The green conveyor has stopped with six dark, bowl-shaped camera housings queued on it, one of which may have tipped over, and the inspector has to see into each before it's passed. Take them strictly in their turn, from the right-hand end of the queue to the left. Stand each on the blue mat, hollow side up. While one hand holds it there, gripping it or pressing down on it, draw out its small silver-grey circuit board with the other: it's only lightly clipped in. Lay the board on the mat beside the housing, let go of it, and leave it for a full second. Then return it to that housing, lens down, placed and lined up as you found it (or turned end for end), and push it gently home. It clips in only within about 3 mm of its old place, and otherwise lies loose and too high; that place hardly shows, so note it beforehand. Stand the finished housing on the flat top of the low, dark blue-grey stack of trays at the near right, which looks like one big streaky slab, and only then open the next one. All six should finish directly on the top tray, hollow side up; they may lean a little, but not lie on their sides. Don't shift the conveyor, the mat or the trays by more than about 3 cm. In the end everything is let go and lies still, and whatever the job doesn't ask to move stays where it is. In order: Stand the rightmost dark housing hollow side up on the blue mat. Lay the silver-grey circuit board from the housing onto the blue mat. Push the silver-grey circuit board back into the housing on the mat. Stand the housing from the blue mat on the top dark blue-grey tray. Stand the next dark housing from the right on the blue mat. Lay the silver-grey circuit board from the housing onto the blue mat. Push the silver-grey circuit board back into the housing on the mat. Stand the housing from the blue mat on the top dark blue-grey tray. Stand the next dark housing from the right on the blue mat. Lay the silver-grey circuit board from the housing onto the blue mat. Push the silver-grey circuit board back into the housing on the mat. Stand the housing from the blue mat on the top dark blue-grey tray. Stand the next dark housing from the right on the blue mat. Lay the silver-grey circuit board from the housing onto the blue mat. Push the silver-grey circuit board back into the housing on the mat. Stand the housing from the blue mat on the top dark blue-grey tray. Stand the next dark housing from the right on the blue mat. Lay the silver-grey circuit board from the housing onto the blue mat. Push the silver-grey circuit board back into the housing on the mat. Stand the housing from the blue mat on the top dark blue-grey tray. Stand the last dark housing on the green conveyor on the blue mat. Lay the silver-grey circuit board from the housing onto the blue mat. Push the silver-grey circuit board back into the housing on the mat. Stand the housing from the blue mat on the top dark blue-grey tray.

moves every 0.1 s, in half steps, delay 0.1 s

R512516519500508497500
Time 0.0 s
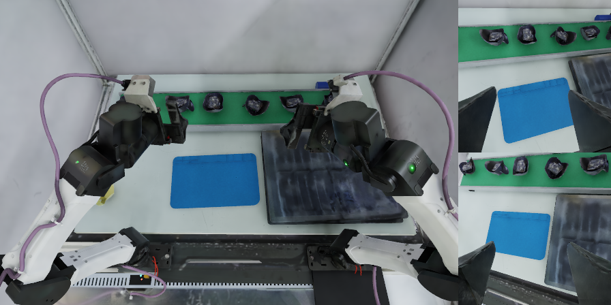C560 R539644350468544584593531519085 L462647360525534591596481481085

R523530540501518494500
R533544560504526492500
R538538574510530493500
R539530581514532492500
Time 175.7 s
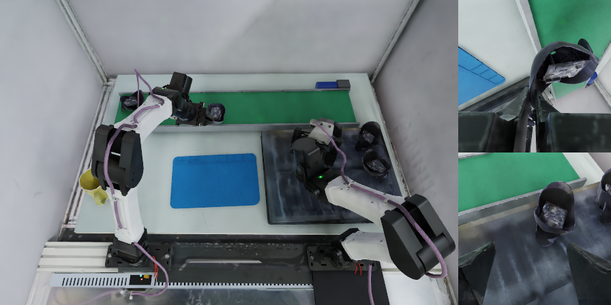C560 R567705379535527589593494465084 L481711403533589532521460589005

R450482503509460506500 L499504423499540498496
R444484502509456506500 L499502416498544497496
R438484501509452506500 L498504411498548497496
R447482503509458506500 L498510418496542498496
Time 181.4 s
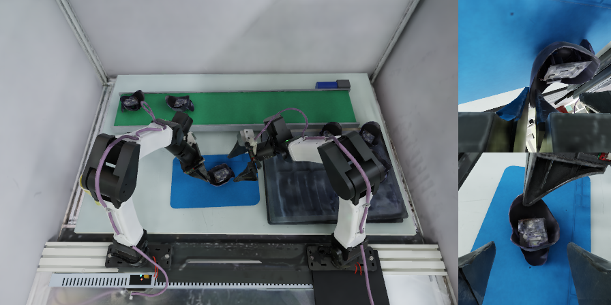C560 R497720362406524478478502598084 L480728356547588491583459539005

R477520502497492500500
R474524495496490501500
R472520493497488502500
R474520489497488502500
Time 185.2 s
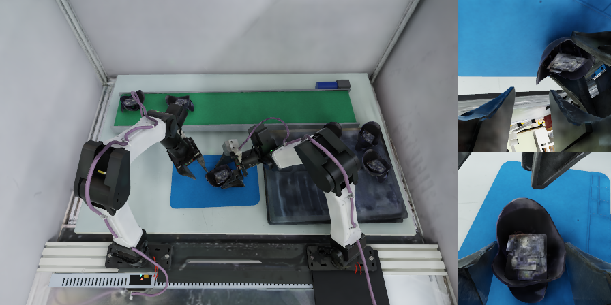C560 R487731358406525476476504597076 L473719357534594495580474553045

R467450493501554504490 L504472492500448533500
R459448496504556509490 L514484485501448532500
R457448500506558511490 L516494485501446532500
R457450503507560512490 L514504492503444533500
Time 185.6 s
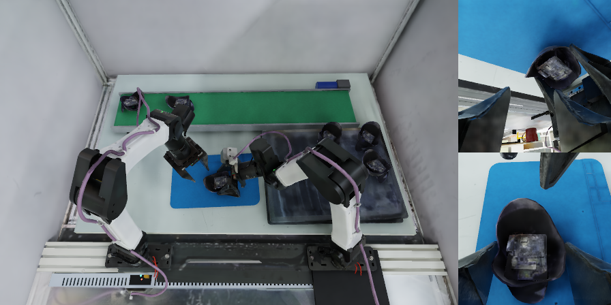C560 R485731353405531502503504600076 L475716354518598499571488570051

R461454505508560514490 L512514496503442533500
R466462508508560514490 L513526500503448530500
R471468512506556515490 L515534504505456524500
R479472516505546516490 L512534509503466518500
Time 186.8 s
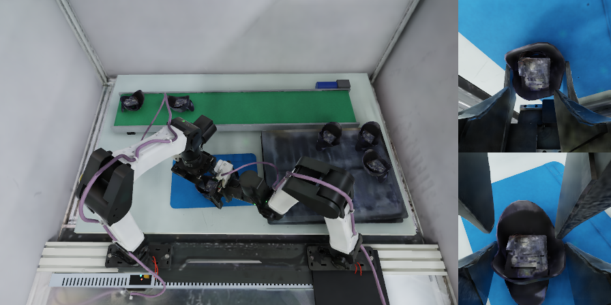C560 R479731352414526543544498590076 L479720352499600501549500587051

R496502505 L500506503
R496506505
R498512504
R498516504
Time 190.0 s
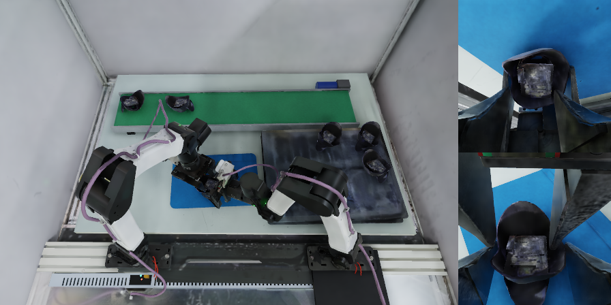C560 R478731353414521545546499589076 L479725351509600497549498587051

R502514499496500495490 L508512504494502482500
R502514499496500495490 L508506504496502488500
R502514499496500495490 L505506504497502492500
R502514499496500495490 L502506503496500495500
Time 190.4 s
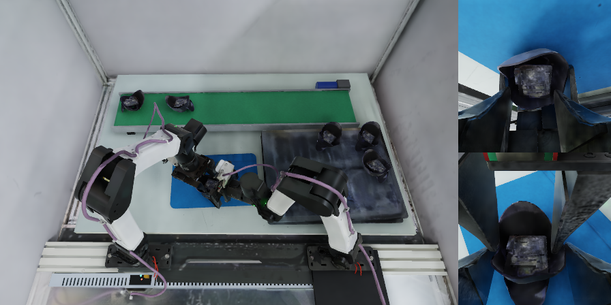C560 R478731353414521545546499589076 L480726351516599495549496587051

R502514499496500495490 L500508503
R502514499496498495490 L500508503
R502514499496500495490 L498508501
R502514499496498495490 L498508501
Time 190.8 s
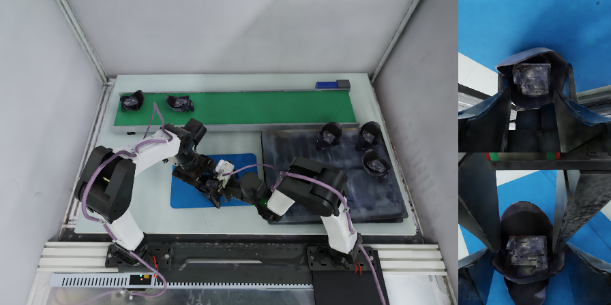C560 R478731353414521545546499589076 L480726351517598495549495587051

R500514497496498495490 L497508500
R502514499496498495490 L499504498
R500514497496498495490
R500514497496498495490
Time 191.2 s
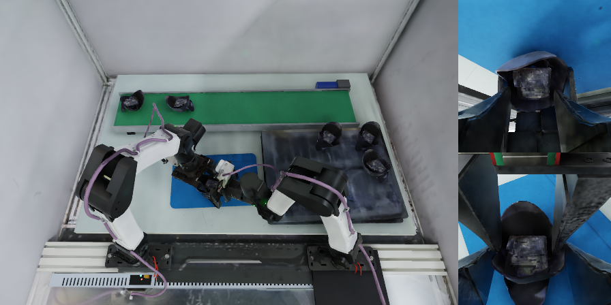C560 R478731353414521545546499589076 L480727351518598494549496587051

R499514496496498495490
R500514497496498495490
R500514497496498495490
R500514497496498495490 L501504502
R500514497496498495490 L502508503498500501500
R500514497496498495490 L504512502497500500500
R500514497496498495490 L506516501494500499500
R500514497496498495490 L508516501493500498500
R500514497496498495490 L511518502493500498500
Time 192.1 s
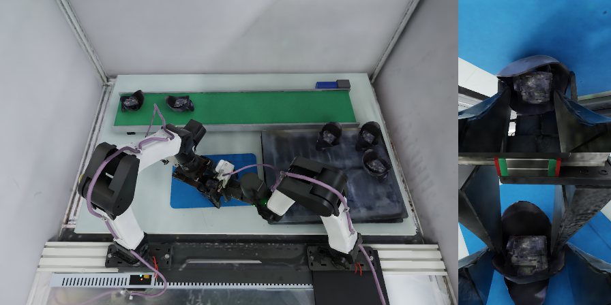C560 R478731353414521545546499589076 L480729351518598492548498587051

R500514497496498495490 L513516500
R500514497496498495490 L513512500
R500514497496498495490 L512504499499502498494
R500514497496498495490 L510496497500502497494
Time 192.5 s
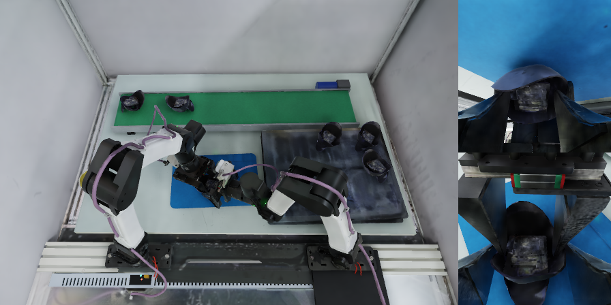C560 R478731353414521545546499589076 L480731352519598490547500588050

R500514497496498495490 L510496497
R500514497496498495490 L509496498
R500514497496498495490 L506496498
R499514496496498495490 L504496499
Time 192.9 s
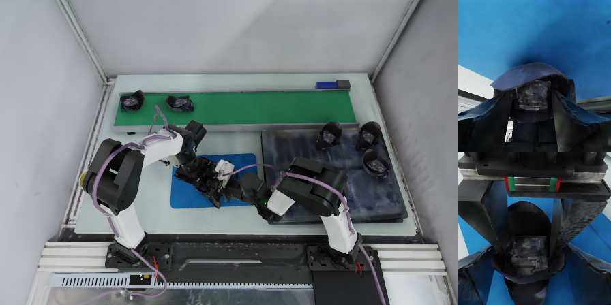C560 R478731353414521545546499589076 L481731352520597489548500588046

R500514497496498495490 L501498502
R500514497496498495490 L500498500
R502514499496498495490 L500498500500500500484
R500514497496498495490 L500498500500500500484
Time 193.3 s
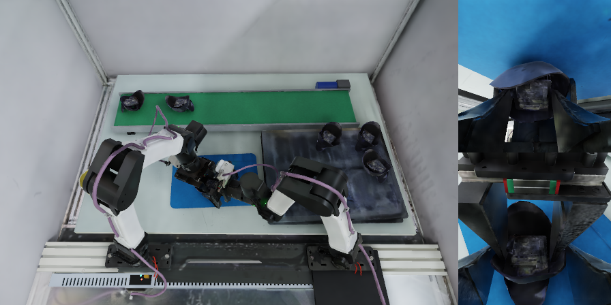C560 R478731353414521545546499589076 L481731351520597489549500587044

R499514496496498495490 L500498500500500500488
R499514496496498495490 L501498502500500500491
R500514497496498495490 L498498501500500500491
R502514499496498495490 L500498500500500500491
R500514497496498495490 L497488502
R500514497496498495490 L492480506
R499514496496498495490 L483462508504500505490
R500514497496498495490 L476444511504500509490
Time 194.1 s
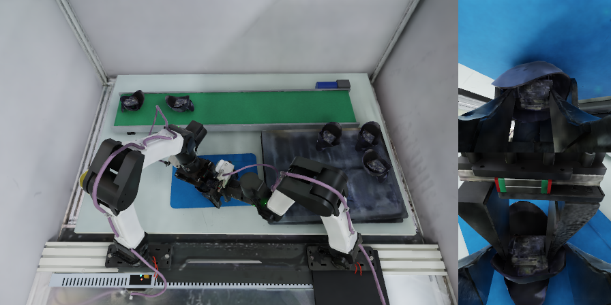C560 R478731353414521545546499589076 L481731351519597488549501587039

R500514497496498495490 L456416515509502518490
R500514497496498495490 L436398518512502529490
R500514497496498495490 L411416525511502537490
R500514497496498495490 L393444528509500541490
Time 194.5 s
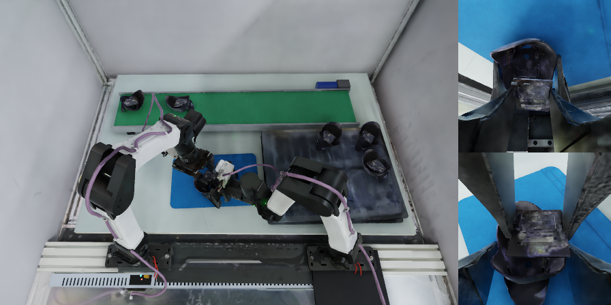C560 R478731353414521545546499589076 L479719355516599494549497587039

R500514497496498495490 L386472526504500542490
R500514497496498495490 L389502529503502543490
R500514497496498495490 L396522538505504544490
R500514497496498495490 L414530535505504539490
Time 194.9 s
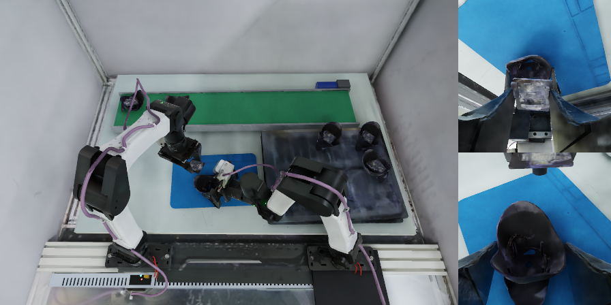C560 R478731353414521545546499589076 L467713361501600500548499588039

R500514497496498495490 L435554524503504538490
R500514497496498495490 L455564517507504535490
R500514497496498495490 L468570511509502531490
R500514497496498495490 L473570508506502528490
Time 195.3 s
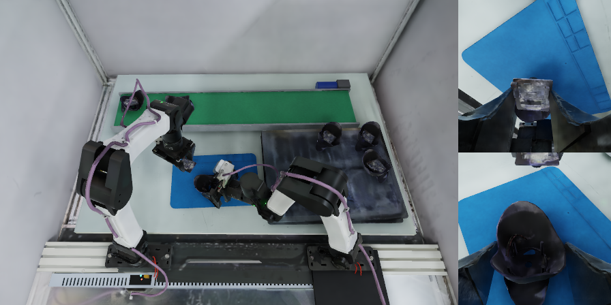C560 R478731353414521545546499589076 L460719364488599502549504587039

R500514497496498495490 L480554507507500522490
R500514497496498495490 L481544512507498520490
R500514497496498495490 L482540509505496516490
R500514497496498495490 L481538504504496515490
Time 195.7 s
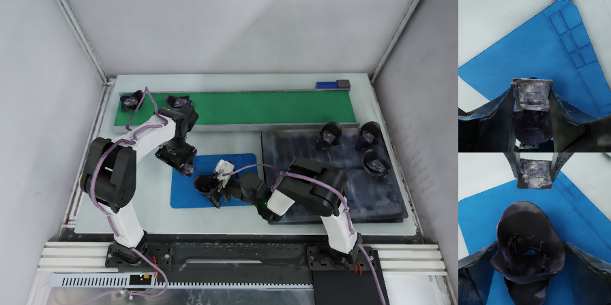C560 R478731353414521545546499589076 L459726365482598504550506586039

R500514497496498495490 L481538502501498514490
R500514497496498495490 L482534499502498513490
R499514496496498495490 L483534500502498513490
R500514497496498495490 L482534499502498513490
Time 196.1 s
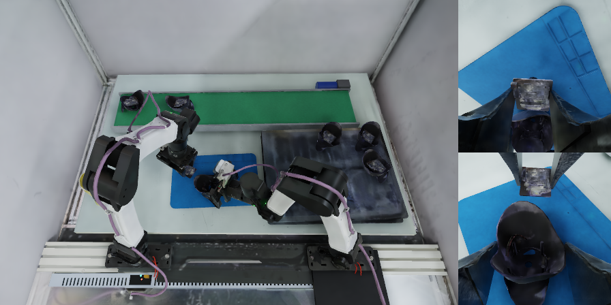C560 R478731353414521545546499589076 L459730365480598505550506586039

R500514497496498495490 L482530499500498513490
R500514497496498495490 L483524500500498513490
R500514497496498495490 L482518499500498513490
R500514497496498495490 L482514499500498513490
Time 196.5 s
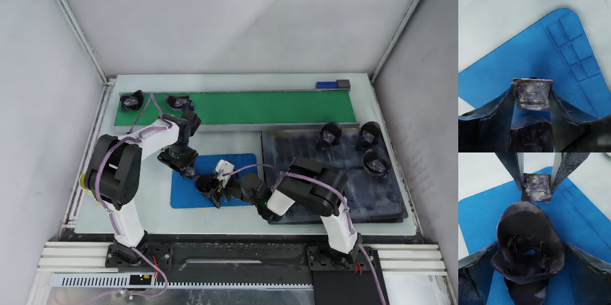C560 R478731353414521545546499589076 L459732365479598506550506586039

R500514497496498495490 L482512499501498512490
R500514497496498495490 L482512496500496510490
R500514497496498495490 L485512496499498508490
R500514497496498495490 L489510496498498507490
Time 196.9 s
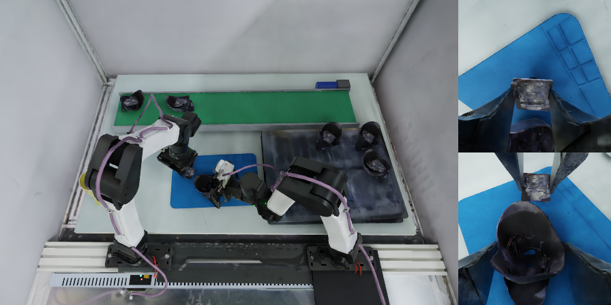C560 R478731353414521545546499589076 L458733365476597506549507587039

R500514497496498495490 L493506498
R500514497496498495490 L496500498
R500514497496498495490
R500514497496498495490
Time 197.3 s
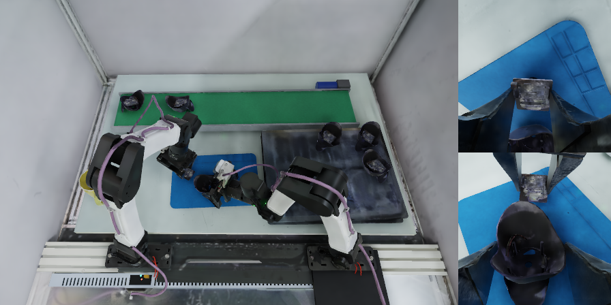C560 R478731353414521545546499589076 L457734365474596506549508587039

R500514497496498495490
R500514497496498495490
R499514496496498495490 L500504497
R499514496496498495490 L500510497497500500490
R500514497496498495490 L500510497
R502514499496498495490 L501510502
R502514499496498495490 L501514502
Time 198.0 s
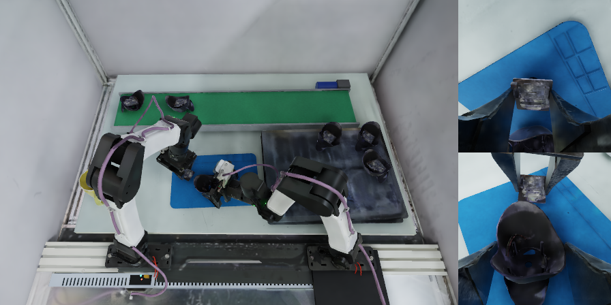C560 R478731353414521545546499589076 L457734365474596505549509587039

R500514497496498495490 L501512502498500501490
R499514496496498495490 L502512503
R499514496496498495490 L502508503
R500514497496498495490 L504506505
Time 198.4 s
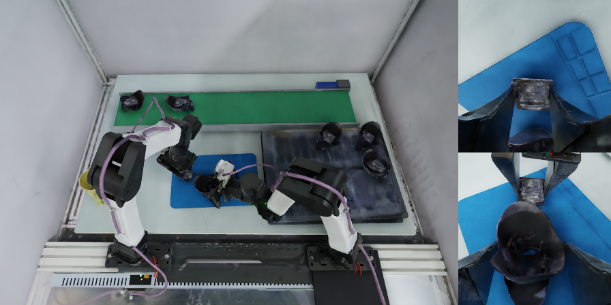C560 R478731353414521545546499589076 L456736364473596504549510587039

R500514497496498495490 L504504505500500500525
R500514497496498495490 L504504505500500500525
R500514497496498495490 L504504505500500500521
R500514497496498495490 L503500508
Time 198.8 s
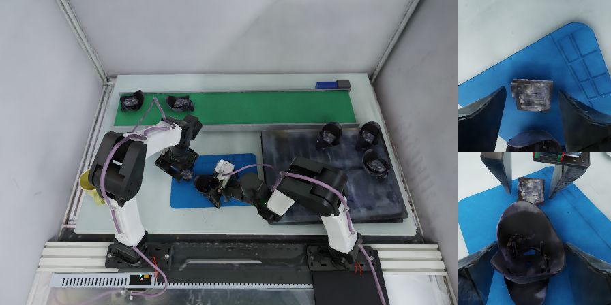C560 R478731353414521545546499589076 L456736364473596503549511587062

R500514497496498495490 L503500508
R500514497496498495490 L503500508
R500514497496498495490 L503500508
R500514497496498495490 L502500506
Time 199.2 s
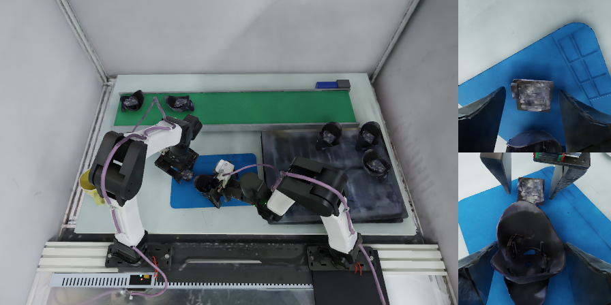C560 R478731353414521545546499589076 L456736364473596503549512587062

R500514497496498495490 L502500503
R500514497496498495490 L502500503
R500514497496498495490 L502500503
R500514497496498495490 L502500503
R500514497496498495490 L502500503
R500514497496498495490 L502500503
R500514497496498495490 L502500503
R500514497496498495490 L502500503
R500514497496498495490 L502500503
R500514497496498495490 L502500503
R499514496496498495490 L502500503
R500514497496498495490 L502500503
R500514497496498495490 L502496503
R500514497496498495490 L502494503503500498500
R500514497496498495490 L502494503
R500514497496498495490 L498494497
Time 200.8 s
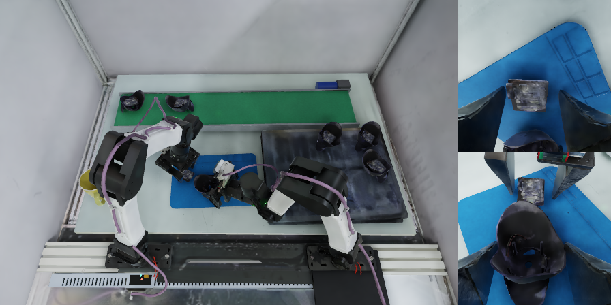C560 R478731353414521545546499589076 L457736366474596505549509587062

R500514497496498495490 L495494486
R500514497496498495490 L492494483494500502500
R500514497496498495490 L491494482494500502500
R500514497496498495490 L491494482494500502500
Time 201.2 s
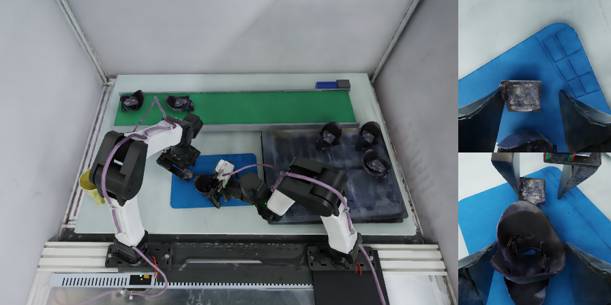C560 R478731353414521545546499589076 L458736367474596507549506587062

R500514497496498495490 L491494482494500502500
R500514497496498495490 L492494483494500502500
R500514497496498495490 L493494488
R500514497496498495490 L496494491
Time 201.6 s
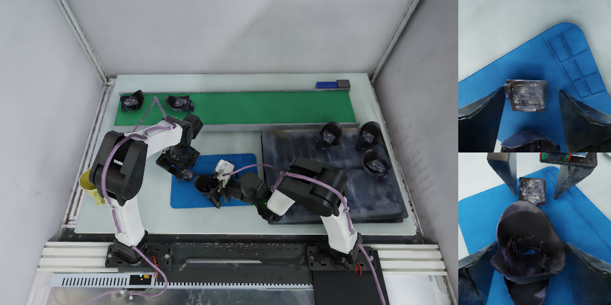C560 R478731353414521545546499589076 L457736366473596505549509587062

R500514497496498495490 L498494497
R500514497496498495490 L499496498
R500514497496498495490
R499514496496498495490
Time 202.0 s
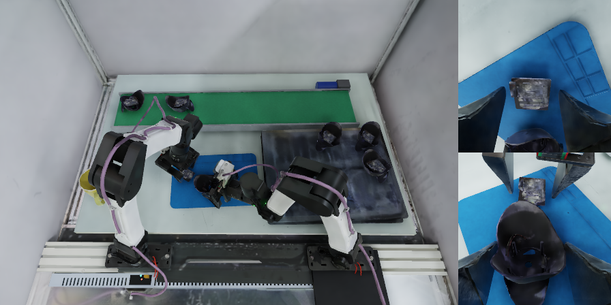C560 R478731353414521545546499589076 L457735365473596505549509587062

R499514496496498495490
R500514497496498495490
R502514499496498495490
R502514499496498495490
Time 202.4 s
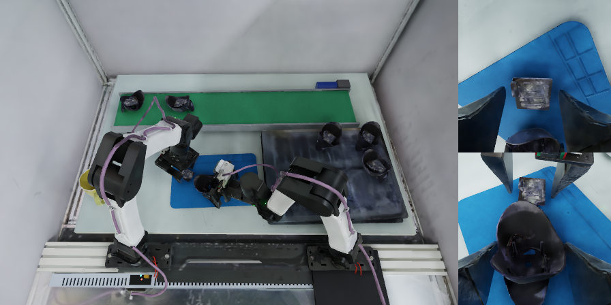C560 R478731353414521546546499589076 L457736365473596504549510587062

R500514497496498495490
R499514496496498495490
R499514496496498495490
R500514497496498495490
R500514497496498495490
R500514497496498495490
R500514497496498495490
R500514497496498495490
R500514497496498495490
R500514497496498495490
R500514497496498495490 L501500502500500500467
R500514497496498495490 L501500502500500500467
R500514497496498495490 L501500502500500500476
R500514497496498495490 L501500502500500500491
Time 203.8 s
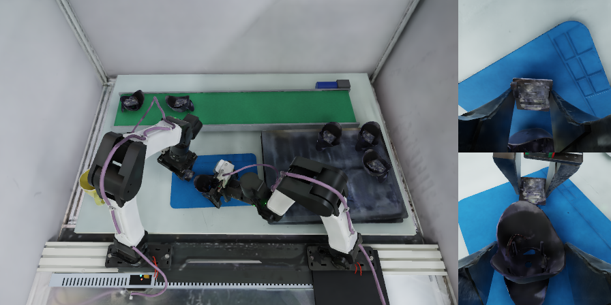C560 R478731353414521546546499589076 L457736365473596504549510587039

R500514497496498495490 L500500500500500500491
R500514497496498495490 L501500502500500500491
R500514497496498495490 L501470502499500496490
R500514497496498495490 L501440502498500491490
R500514497496498495490 L501398502494500479490
R500514497496498495490 L503364500494500469490
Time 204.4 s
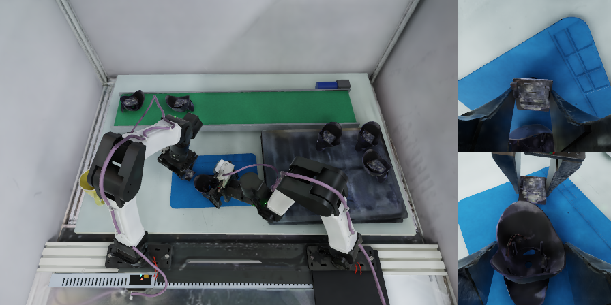C560 R478731353414521546546499589076 L458733365476597504549509587039

R500514497496498495490 L518370477489502463490
R500514497496498495490 L537394447485504461490
R500514497496498495490 L563446425479506463490
R499514496496498495490 L576482422479506466490
